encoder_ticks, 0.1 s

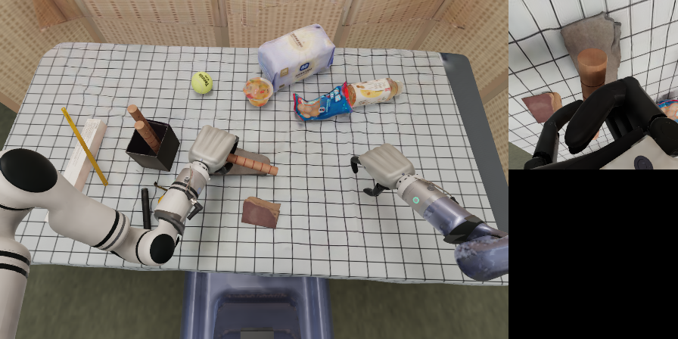R joints 53 -69 -20 -100 -57 61 -6, 369 -262 86, -10 26 -96, 93 37 0, 45, tips -9 87 125, -20 125 145, -22 77 84, -37 81 73, -51 82 59. L joints -68 -94 2 -98 30 78 39, 420 71 104, 9 -39 -91, 94 -26 21, 21, tips -4 93 120, 16 114 145, 16 79 82, 31 83 70, 47 86 60. Camera 142 7 739, 36 1 -93, 1 -100 -1
2655,1269,1822,916,1395,2740,1984,45,-9,87,125,-20,125,145,-22,77,84,-37,81,73,-51,82,59,1271,977,2076,931,2384,2937,2489,21,-4,93,120,16,114,145,16,79,82,31,83,70,47,86,60

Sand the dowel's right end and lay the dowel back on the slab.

2655,1269,1822,916,1395,2740,1984,50,-8,87,125,-20,125,145,-22,77,84,-37,81,73,-51,82,59,1262,976,2125,904,2455,2990,2534,0,-4,93,120,16,114,145,16,79,82,31,83,70,47,86,60
